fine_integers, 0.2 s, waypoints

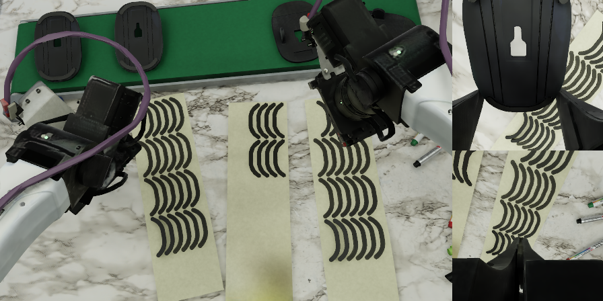R 325 -94 140, 30 14 -94, 43 -90 1, 0. L 276 276 114, 41 43 -80, 77 -64 5, 80. Camera 4 0 852, 38 10 -92, 4 -99 -9
32501,-9406,14022,-29565,-6738,-5011,0,27626,27599,11391,-25166,-12024,-8576,7993

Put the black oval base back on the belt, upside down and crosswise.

32479,-9416,13998,-29573,-6722,-4998,0,30363,25951,12535,-26228,-9952,-7987,7002
